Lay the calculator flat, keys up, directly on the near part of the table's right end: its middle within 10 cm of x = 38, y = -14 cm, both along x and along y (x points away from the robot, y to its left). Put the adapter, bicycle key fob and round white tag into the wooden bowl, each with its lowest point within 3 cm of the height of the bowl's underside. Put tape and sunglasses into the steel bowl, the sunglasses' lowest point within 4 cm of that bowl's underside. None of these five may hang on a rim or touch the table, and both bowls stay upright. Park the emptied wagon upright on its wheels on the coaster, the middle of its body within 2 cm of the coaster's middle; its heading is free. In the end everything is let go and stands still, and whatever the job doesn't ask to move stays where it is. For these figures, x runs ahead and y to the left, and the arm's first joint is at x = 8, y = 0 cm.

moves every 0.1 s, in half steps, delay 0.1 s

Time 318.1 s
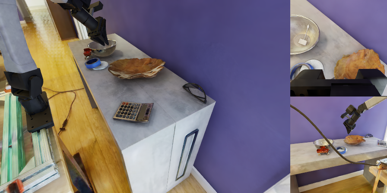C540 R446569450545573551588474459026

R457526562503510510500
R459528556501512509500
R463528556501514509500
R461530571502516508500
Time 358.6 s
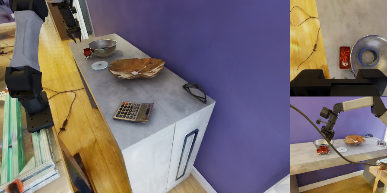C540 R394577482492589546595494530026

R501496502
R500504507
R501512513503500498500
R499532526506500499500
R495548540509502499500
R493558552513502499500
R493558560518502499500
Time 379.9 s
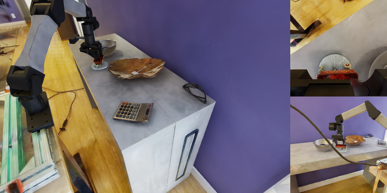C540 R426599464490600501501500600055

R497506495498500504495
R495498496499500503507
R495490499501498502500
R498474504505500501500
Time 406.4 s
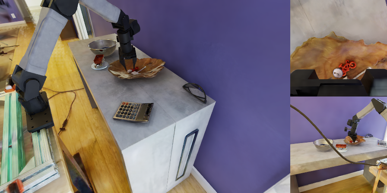C540 R476600433506597523599492510040

R514390508516546507500
R509402495514552513500
R507424480513556515500
R509436472514558517500
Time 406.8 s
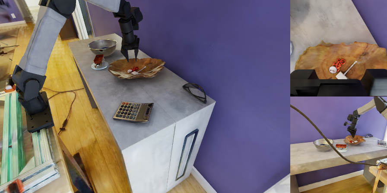C540 R481588435510596527599492490040

R517446469517558513500
R526448473519558510500
R534450475524556505500
R538454478524556502500
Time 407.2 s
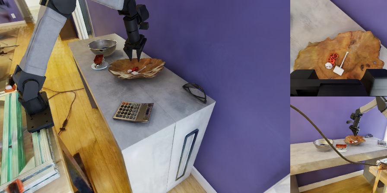C540 R486585428513596526591499458040

R544460479525556499500
R547466482526556497500
R549468481525556495500
R552468482524556493500
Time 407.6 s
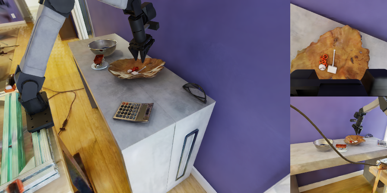C540 R493584421519594528575504434040

R558464480524556490500
R561464478524556490500
R562464476523558489500
R563464473523558489500
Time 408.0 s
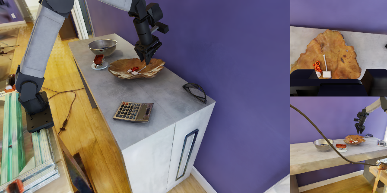C540 R499583417525593528557509418040

R561466474523558489500
R561466474525556488500
R563464473525556488500
R563464473525556488500
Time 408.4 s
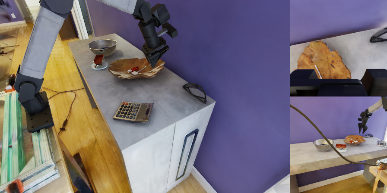C540 R508584410534590525529515406040

R566464474527556487500
R566466474527556487500
R564468470528556488500
R564470470528556488500
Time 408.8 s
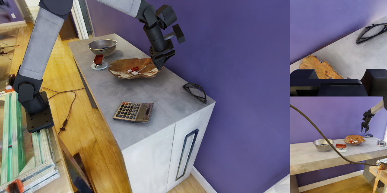C540 R515583405542588523506523403040

R564472470530556487500
R564478470528556488500
R562480471530556487500
R564482470530554487500
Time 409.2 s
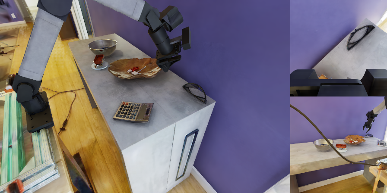C540 R525582398551584519477534409040

R563488468531554489500
R563492466529554490500
R563498466529554490500
R561506465530554492500
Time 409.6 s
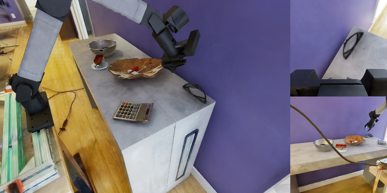C540 R532580393557580516459545421040

R555516468527552494500
R547524470523546496500
R541526474521540497500
R529520483514528496500
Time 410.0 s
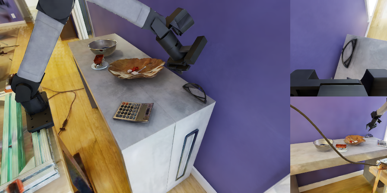C540 R539580388563577510443554438040

R529514486513524495500
R525512488511520496500
R527512487511520496500
R526514485511518496500
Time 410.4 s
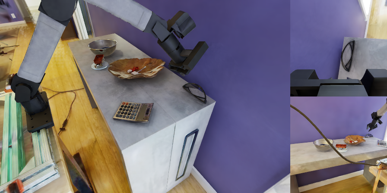C540 R542581386564577507437557448040

R528510484510518494500
R530506485510518494500
R528502488508516493500
R524502493506510494500
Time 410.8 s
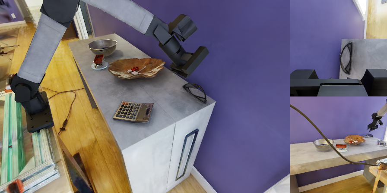C540 R544583384564577505433559455040

R520500498505506493500
R518500499503504494500
R517500497503504494500
R515500498503504494500
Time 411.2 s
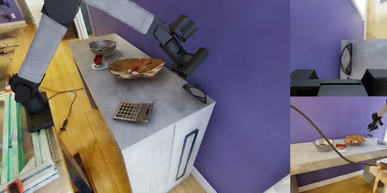C540 R545583384564576504432560458040

R512500497502502496500
R508500498
R504500500
R503500501
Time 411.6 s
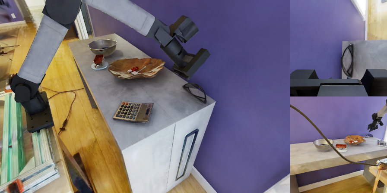C540 R546583384566575504432561459040

hold
hold
hold
hold
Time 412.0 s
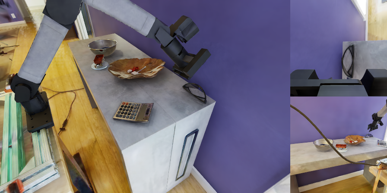C540 R547583383566575504432562459040

hold
R503508501
R509516499500502500500
R518534499
R526548497500504500500
R534554494
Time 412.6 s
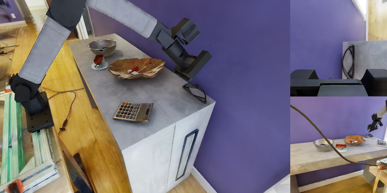C540 R549587384566575504432561460040

R535552493500506500500
R530534492499506498500
R527522494
R525514495
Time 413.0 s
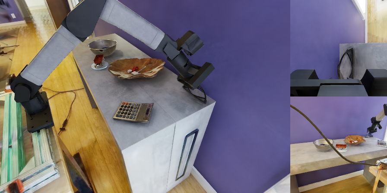C540 R553596383565576502430560461040

R526514497
R518512494
R510514494
R510514494
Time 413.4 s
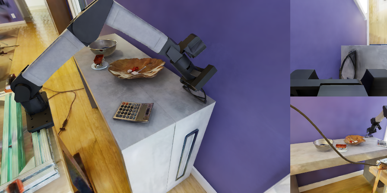C540 R556598384566575502431561461040

R513514495
R513516495
R510518494
R507516496
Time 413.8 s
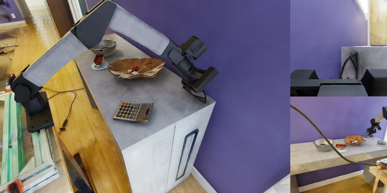C540 R558599384567575502432562461040

R502510496
R500506496
R499502494
R500502496
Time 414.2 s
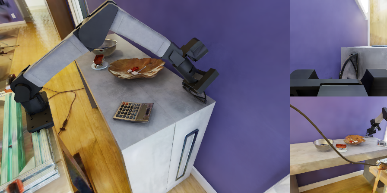C540 R559600384567575502432562461040

R499504494
R498504497
R498504497
R497504499
R497504499
R497504499
R497504499
R497504499
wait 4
R497500499501500502460
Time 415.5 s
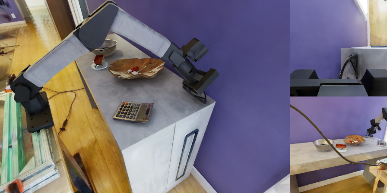C540 R559601383567575502431562462040

R497500499501500502460
R497502499501500502474
R497500499501500502495
hold
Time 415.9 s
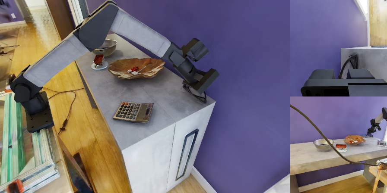C540 R559601383567575501431562462003

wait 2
R500492500500500500497
R501484502501500497497
R505462501501500495497
R508442502502500492497
R505412501501500495497
R505382501
R503344501501500497497
R506350503502500492497
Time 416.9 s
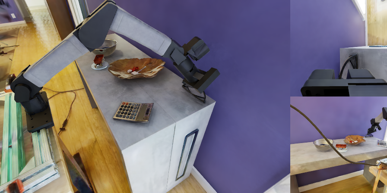C540 R558598382563578501428558461003

R505326504502500492497
R502356503501500490497
R499388503502500492497
R494420501502500492497
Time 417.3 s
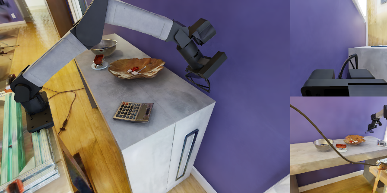C540 R559584383564577501429559461003

R495438503501500495497
R499438503502500492497
R502434503503500489497
R507432505502500487497
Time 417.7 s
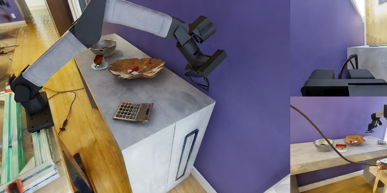C540 R558584382562579500428557461003

R507438505502500487497
R505462504502500492497
R502494503
R500518504
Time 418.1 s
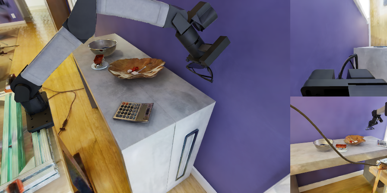C540 R559573383567574501432562462003

R500526504
R499526503
R500524500
R500524500
R501522502
R501522502
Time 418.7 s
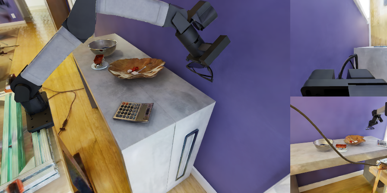C540 R559573383567574501431562462003

R503520501
R502520499
R502518499
R500512500
R500504500
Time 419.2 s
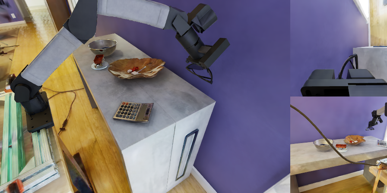C540 R559576383566575501431562462003

hold
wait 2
R492498509500498500497
R482498517500496500497
R460496535500492500497
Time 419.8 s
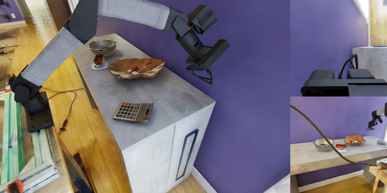C540 R558578383565576501430561462003

R444480555501488497497
R459448556502488492497
R467406567505488481497
R475382568507488475497
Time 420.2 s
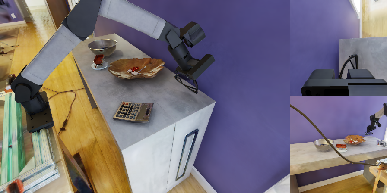C540 R548590387557582502426552457003

R459386568508488477497
R472400556507490480497
R466418557506490483497
R461428557505490485497
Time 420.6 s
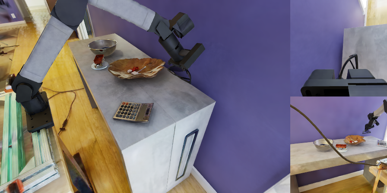C540 R542584397561579507432556454003

R446432562504488486497
R459426556505490485497
R459418561506490483497
R462416562506490483497
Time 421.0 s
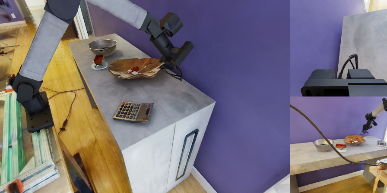C540 R532584406559580511435556449003

R451420563506490483497
R462424554505492485497
R457428557505492485497
R456428556506492487497
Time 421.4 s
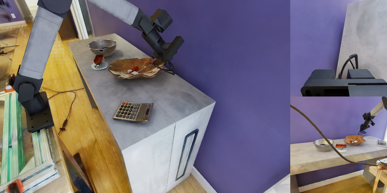C540 R524583414559579515438557445003

R445432560506490487497
R456430551506492487497
R456430556506490487497
R456430556506492487497
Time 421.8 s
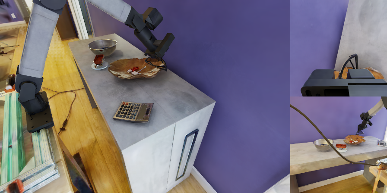C540 R516583422558579518442556442003

R447430561506490487497
R456432551506492487497
R453432555509492488497
R452434553509492488497
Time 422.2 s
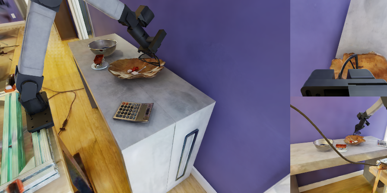C540 R507582430557579522446557438003

R445434560507490489497
R454434552507492489497
R450434554507492489497
R449434552508492491497
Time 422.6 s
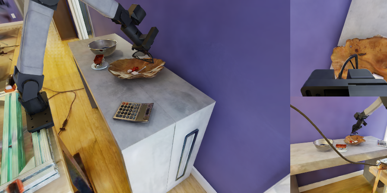C540 R498581440556578526450557435003

R443434556508490491497
R452436549508492491497
R448438551507492492497
R448436551507492492497
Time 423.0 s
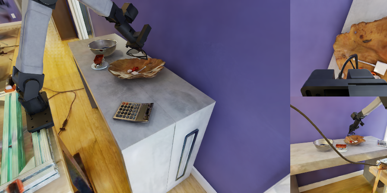C540 R490581447555578529454558432003

R443436556507492492497
R452436549508492493497
R452436553508492493497
R453436555508492493497
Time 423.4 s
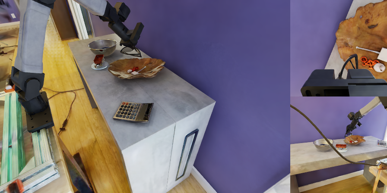C540 R480580456554577534459559430003

R446438562506490494497
R449448552502492496497
R446462550501492497497
R444476547497492499497
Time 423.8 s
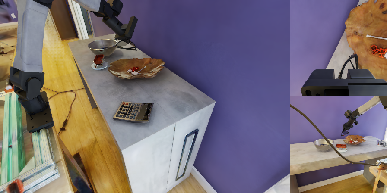C540 R472573466554573541466564431003

R438490548494490501497
R446496538492492502497
R441496539494492501497
R441492541494492501497
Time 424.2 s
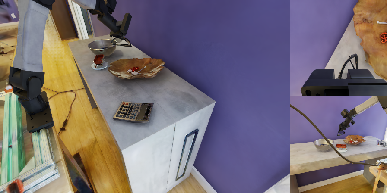C540 R464573474552573544470564429003

R437488551496490500497
R446488543496492500497
R442490540496492500497
R442492540496492500497
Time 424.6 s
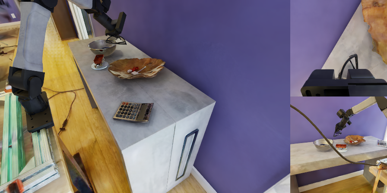C540 R455573483549573548474564428003

R438492548496490500497
R446492538496492500497
R441494539497490499497
R440494540497490499497
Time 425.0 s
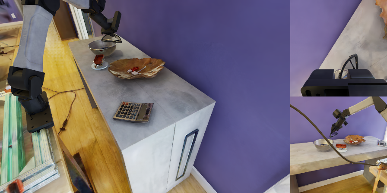C540 R446573491546572551479565427003

R436494549499490498497
R444494539497492499497
R440496540497490499497
R440500540497490499497
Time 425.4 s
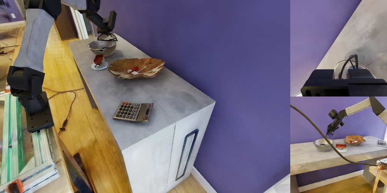C540 R438573499544571555483567428003

R438502548499490498497
R439522542495490499497
R440538537493492500497
R462534518491494501497
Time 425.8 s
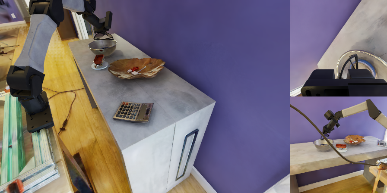C540 R428576510540569560488569429003

R482542501488498500497
R496540493488500500497
R500532496492502498497
R501528497493502500497
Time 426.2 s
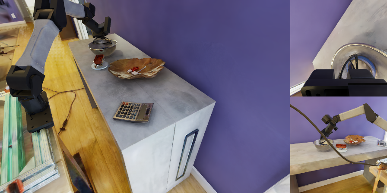C540 R426585510539572557489566425003

R501522497493502500497
R502514499
R502506499
R501502497496500498497
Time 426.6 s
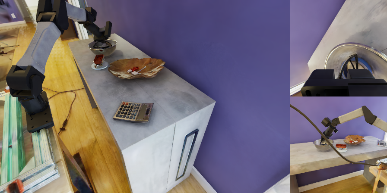C540 R426590510539574555488564424003

R501504497
R501508497495500499497
R500514496
R500510496
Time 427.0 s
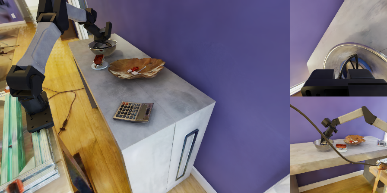C540 R426592509539574554488563423003

hold
R501494497
R501492497
R501494497497500499527
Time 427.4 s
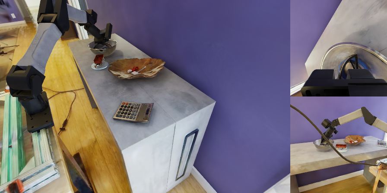C540 R426593509539575554488562423003

R501494497497500499527
R501494497497500499523
R501496497
R500500496
